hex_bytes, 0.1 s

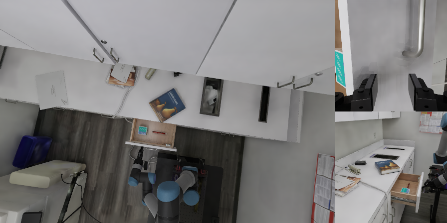R -222 1426 -197, 10 69 71, -10 72 -69, 33. Camera 1349, 0 100 10, 100 0 0

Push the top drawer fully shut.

8007ED81A8008008009AC
